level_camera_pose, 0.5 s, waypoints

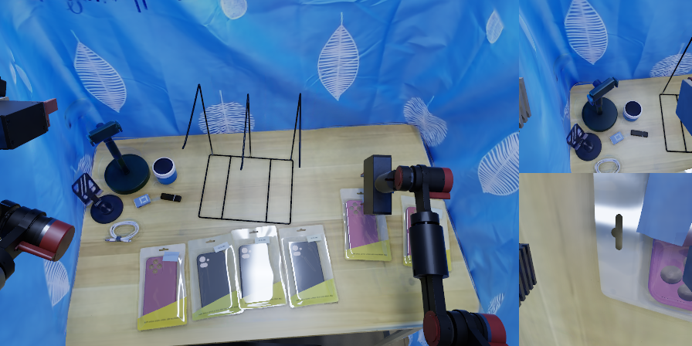R 288 947 512, 1 91 41, -3 41 -91, 70. L -373 489 418, 3 61 79, 100 0 -4, 70. Camera 1005, 0 86 51, 100 0 0
R572737378501591541497541409070 L407622355503561579600500496070

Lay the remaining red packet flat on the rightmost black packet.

R573743378501591541495541409070
